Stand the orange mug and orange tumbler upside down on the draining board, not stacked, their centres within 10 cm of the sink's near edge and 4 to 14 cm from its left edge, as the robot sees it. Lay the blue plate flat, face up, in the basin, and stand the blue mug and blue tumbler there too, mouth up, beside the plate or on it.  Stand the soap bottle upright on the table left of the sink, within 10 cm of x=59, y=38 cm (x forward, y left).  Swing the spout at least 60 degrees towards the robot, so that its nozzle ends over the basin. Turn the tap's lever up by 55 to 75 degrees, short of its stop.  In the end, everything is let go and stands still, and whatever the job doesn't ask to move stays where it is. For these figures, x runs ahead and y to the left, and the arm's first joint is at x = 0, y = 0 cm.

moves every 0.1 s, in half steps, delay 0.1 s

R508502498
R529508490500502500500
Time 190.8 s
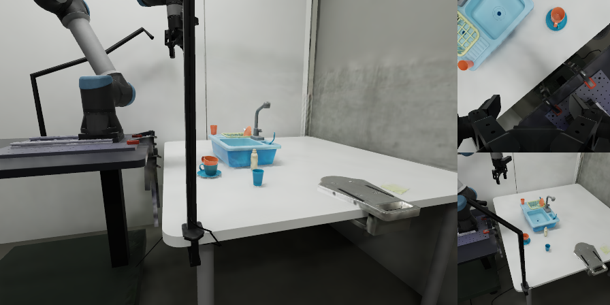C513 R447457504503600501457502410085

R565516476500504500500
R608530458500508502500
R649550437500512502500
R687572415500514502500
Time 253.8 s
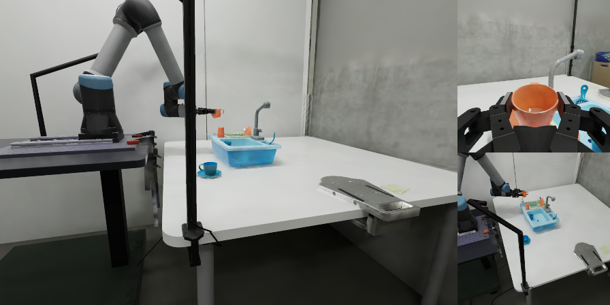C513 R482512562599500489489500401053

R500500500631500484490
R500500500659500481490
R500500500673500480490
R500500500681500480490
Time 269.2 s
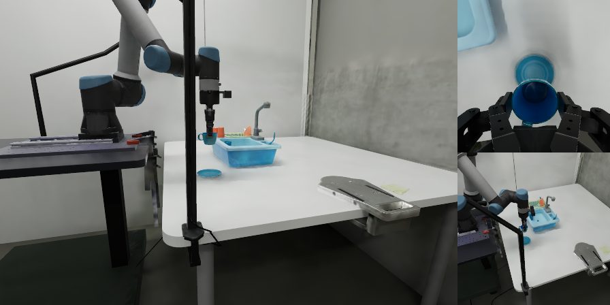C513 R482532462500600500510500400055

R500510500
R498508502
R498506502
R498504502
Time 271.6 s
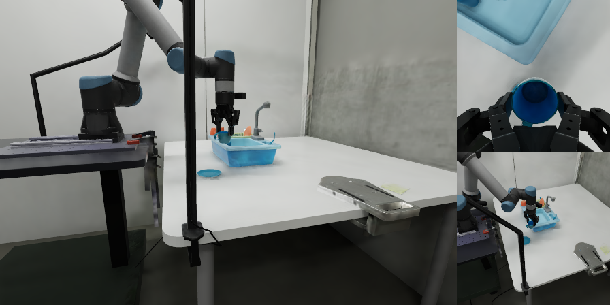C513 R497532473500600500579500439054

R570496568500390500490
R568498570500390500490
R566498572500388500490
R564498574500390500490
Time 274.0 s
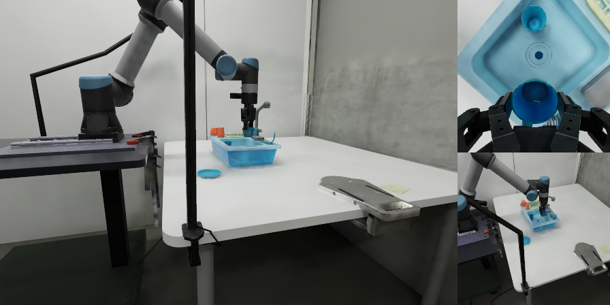C513 R523532510499600500544500590054

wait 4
R500512498
R502524498
R502534496
R502534496
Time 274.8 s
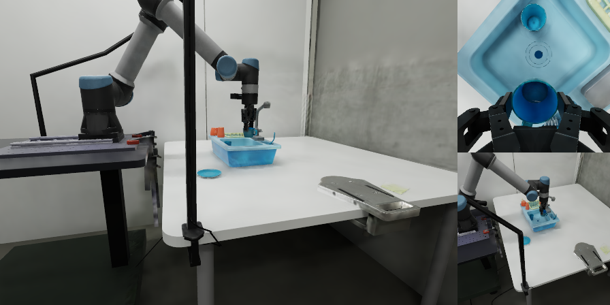C513 R524533510500600500544500590054

R500540496
R500542496
R500546494
R500542494
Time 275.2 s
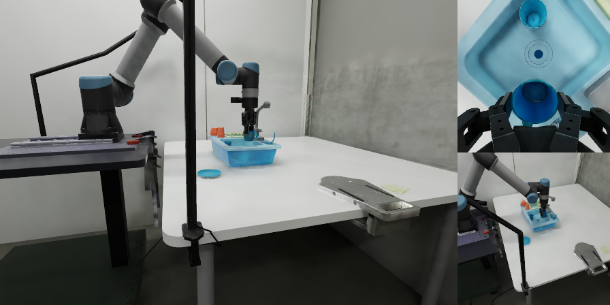C513 R524537510500600500544500590054

R500544494
R500544496
R498548496
R498542496
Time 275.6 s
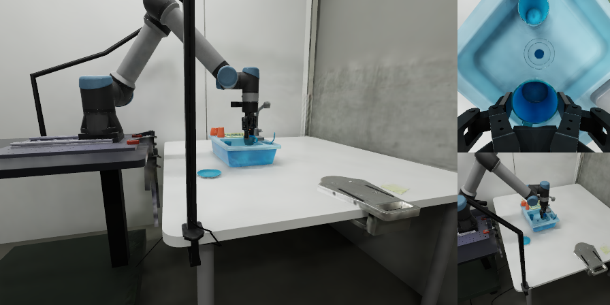C513 R524542509500600500544500590054

R498544496
R498544496
R498546496
R498542496
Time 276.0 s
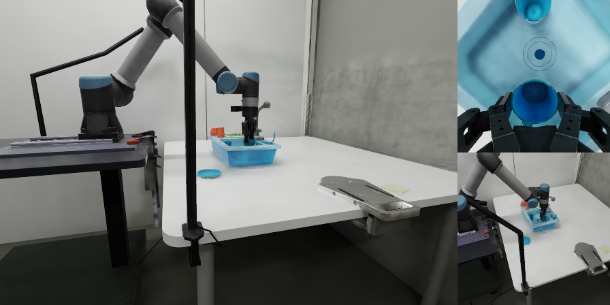C513 R525547509500600500544500590054

R498536496
R498532496
R496526498
R496520498
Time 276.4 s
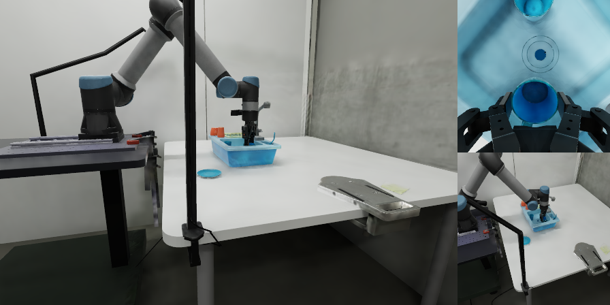C513 R525551509500600500544500590054

R496514498500502500514
R498510498500502500512
R498506498500500500512
R498504498500500500512
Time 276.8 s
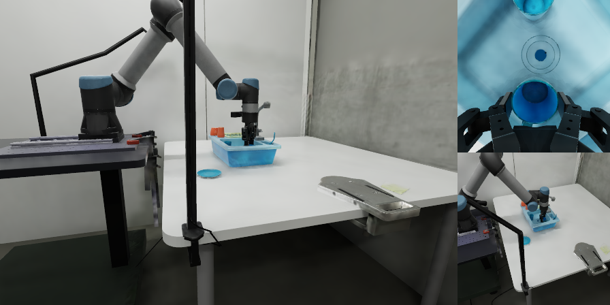C513 R525553509500600500544500590057

R498504498500500500507
R498502498
R498502498
hold
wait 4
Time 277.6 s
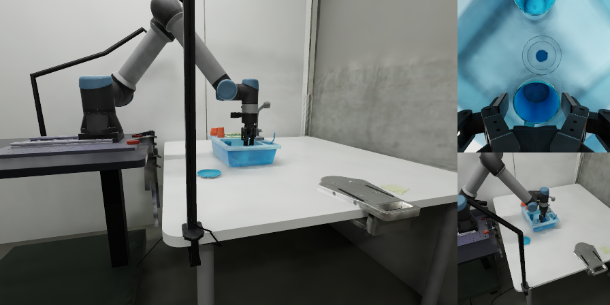C513 R524553509500600500544500590066

R500456500
R500414500
R500372500500500500482
R502344500500500500482
R504326500500500498466
R504318500500500498467
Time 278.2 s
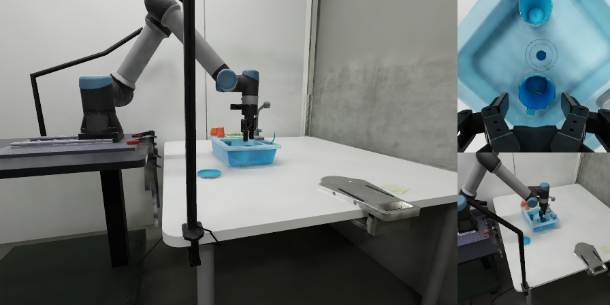C513 R524542509499600500544500590058

R504358500500500498466
R502356500500500498469
R502352500500500498484
R502382500500500498485
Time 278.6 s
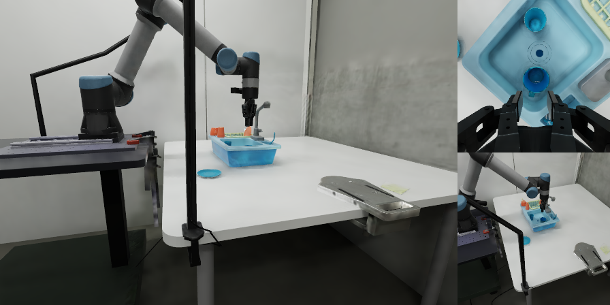C513 R524524509499600500544500590025

R502410500
R504442500
R504466500
R504478500
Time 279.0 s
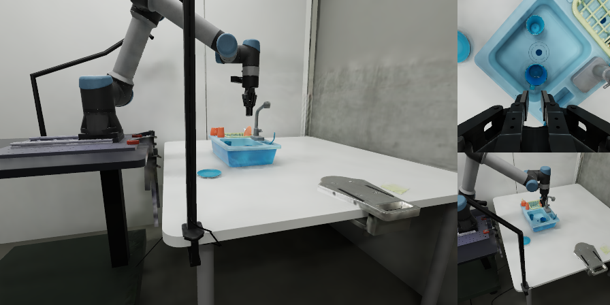C513 R524513509499600500544500590017

R504484500
R502488500
R502492500
hold
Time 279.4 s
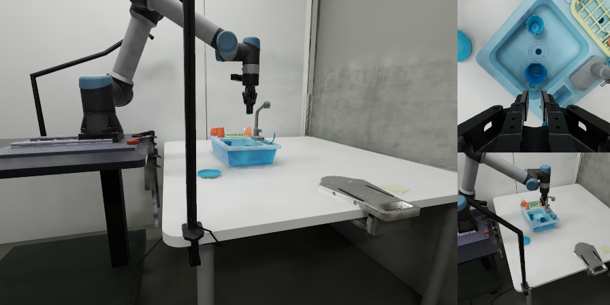C513 R524511509500600500544500590017

hold
hold
hold
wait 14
R497510488
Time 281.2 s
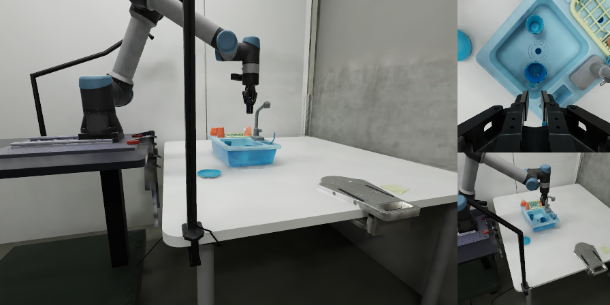C513 R524511509500600500544500590017

R491534456502496502500
R481572409506494502500
R462612356510488503500
R435650309514484501500
R441626341512486501500
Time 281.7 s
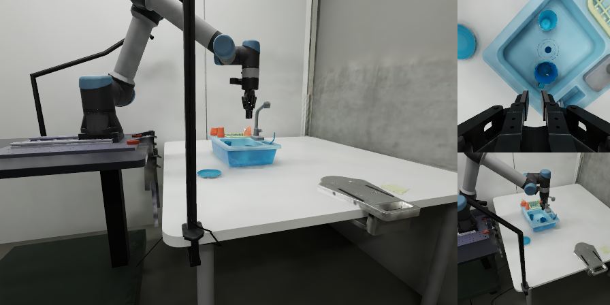C513 R522518499499600502542499591017

R414642323514484499500
R383650314516482497500
R401618353512486497500
R373626347514484495500
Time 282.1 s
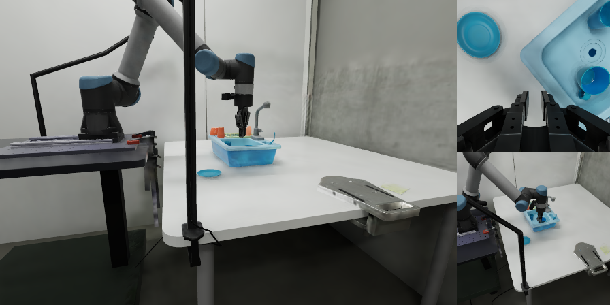C513 R513536477499600508536493593017

R354624356516484493500
R336622363515482489500
R331610381515484487500
R347590409513486487500
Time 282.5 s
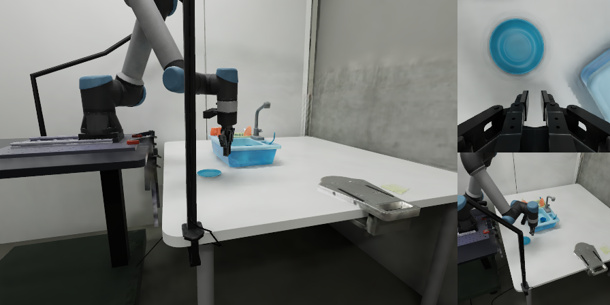C513 R496551459500599514529487595017

R380564439509488489500
R422540462506492494500
R455522481504496496500
R477510489
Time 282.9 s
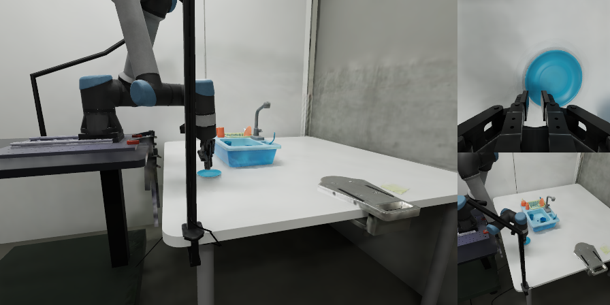C513 R480560451504598518524482595017

R490504495
R496500498
hold
hold
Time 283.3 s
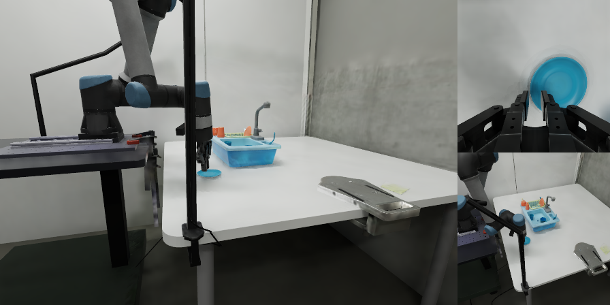C513 R478561450504598519523481595017

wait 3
R500510500
R498522502
R498534504
R496532504
R496534506
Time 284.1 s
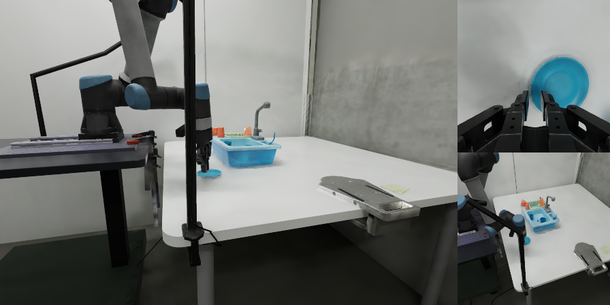C513 R478563450505598519523481595017

R498532508
R498530508
R498526508
R500522506
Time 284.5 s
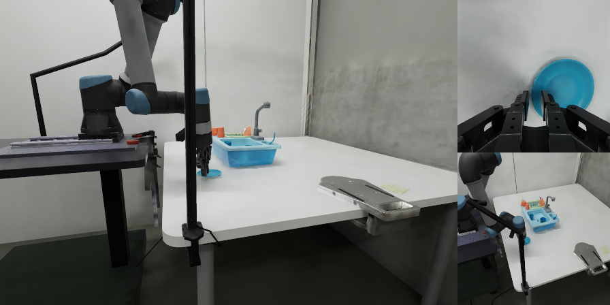C513 R478566450505598519523481595017

R500518506
R500512504
R500508502
R502506502500500500483
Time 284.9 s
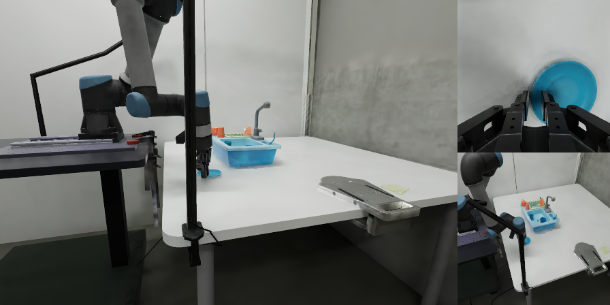C513 R478568451504598519523481595017

R502504502500500500483
R502502502500500500483
hold
R500502500500500500491
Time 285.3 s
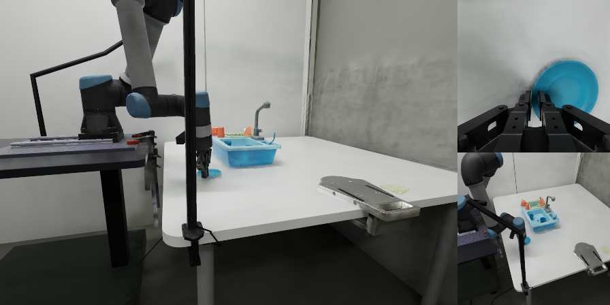C513 R478569451505598519523481595009

R500502500500500500491
R500502500500500500491
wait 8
R498460500
R498418500
R498378500
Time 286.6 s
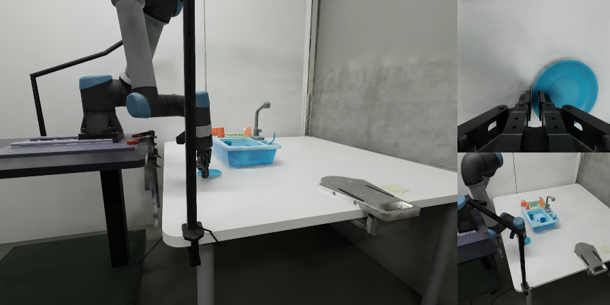C513 R478568451505598519523481595008

R498352500500500500492
R498338502500500500494
R496330502500500500495
R496328502500500500495
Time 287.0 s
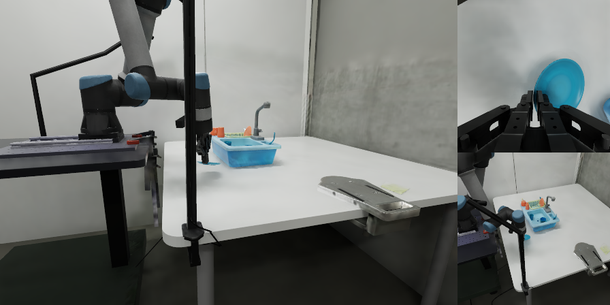C513 R478552451505598519523481595005

R498324500
R498366500
R500406500
R500444500
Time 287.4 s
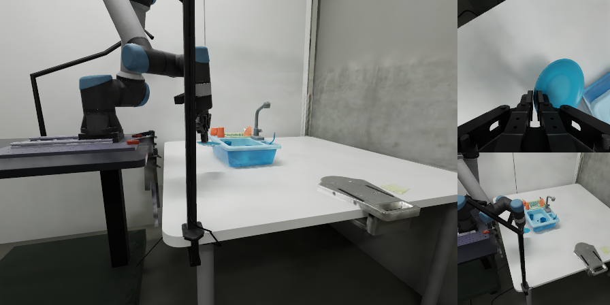C513 R478533451505598519523480595005

R500470500
R500484500
R500490500
R500494500
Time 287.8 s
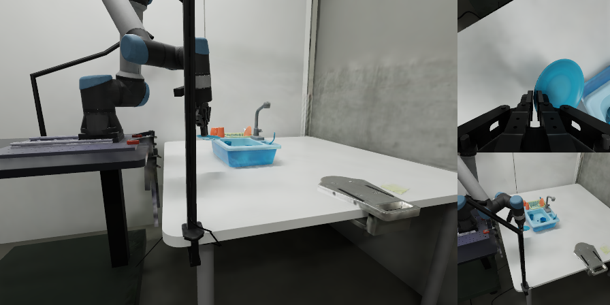C513 R478528451505598519523480595005

hold
hold
hold
hold
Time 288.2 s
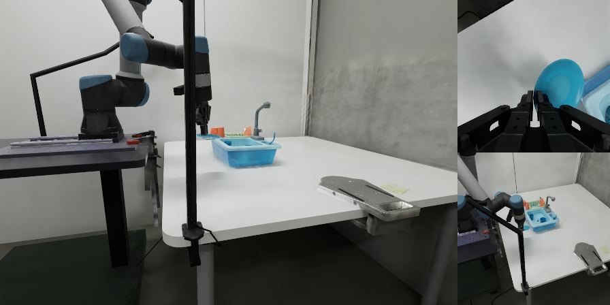C513 R478527451505598519523481595005

hold
R513504509
R542508540504502498495
R585516587508506494495
R628526645513510489495
R660536707521512487495
R630532679519510489495
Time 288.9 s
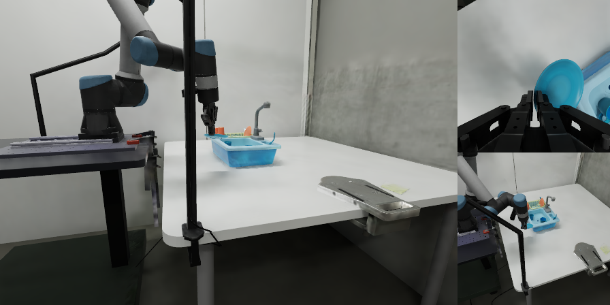C513 R487529460508597521525478594005

R631538719524510491495
R620542746528510494495
R590534701522508497495
R579536720526508499495
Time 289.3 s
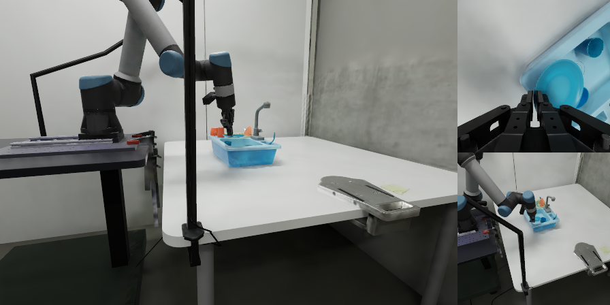C513 R503533485513595530528468591005

R560534709524506501496
R544530678520504501496
R529522629514504501496
R515516581510502501496
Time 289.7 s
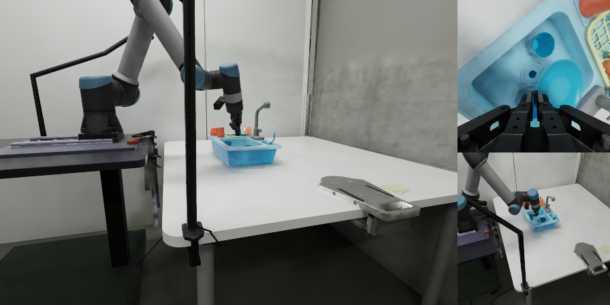C513 R512536509515591538530459586005

R507510544
R503508522
R501506510
R500506504
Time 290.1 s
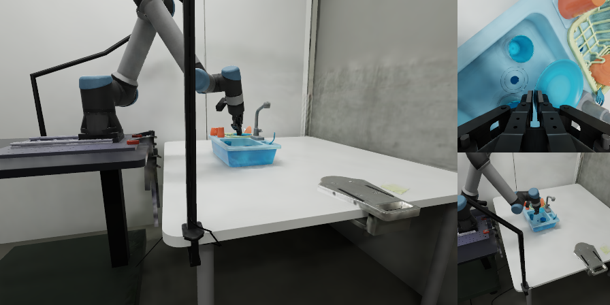C513 R513537517515590541531457585005

R500504502
hold
hold
hold
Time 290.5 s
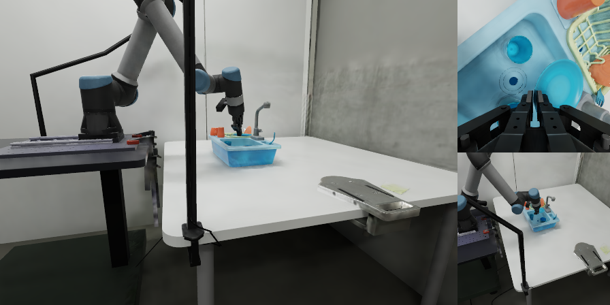C513 R513538517514590541531456585005

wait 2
R500512498
R500524498
R500536498
R498540498
R498544498
R498548498
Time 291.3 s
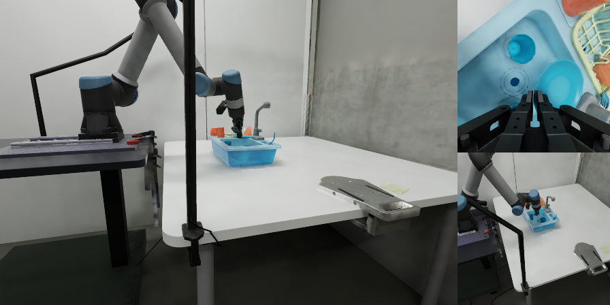C513 R514541517515590541531456585005

R498550498
R496548498
R496548498
R496548498
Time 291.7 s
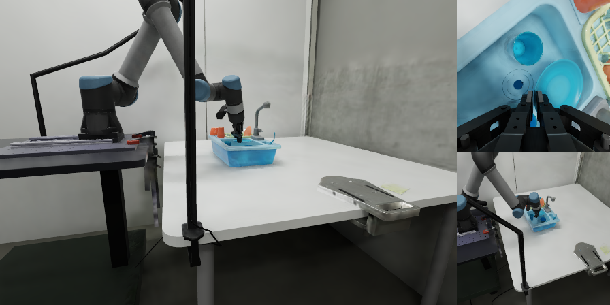C513 R514547517515590541531456585005

R496550498
R496548498
R496542498
R498536498
